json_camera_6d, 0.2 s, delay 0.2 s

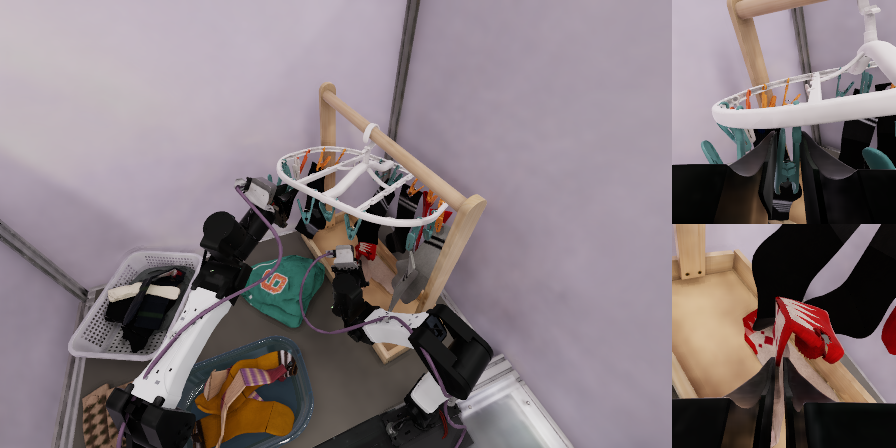R 66 115 893, 19 -68 70, 93 -10 -35, 4. L -107 -82 681, 52 -80 30, 85 49 -19, 17. Camera 916, 0 -68 -73
{"right": {"position": [0.066, 0.115, 0.893], "rotation": [-0.306, -0.722, -0.620, 0.933, -0.097, -0.347], "gripper": 0.004}, "left": {"position": [-0.107, -0.082, 0.681], "rotation": [-0.001, -0.354, -0.935, 0.853, 0.488, -0.186], "gripper": 0.017}}

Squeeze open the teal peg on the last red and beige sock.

{"right": {"position": [0.055, 0.125, 0.946], "rotation": [-0.513, -0.812, -0.279, 0.793, -0.324, -0.516], "gripper": 0.000}, "left": {"position": [-0.106, -0.082, 0.680], "rotation": [-0.003, -0.353, -0.936, 0.852, 0.488, -0.187], "gripper": 0.012}}
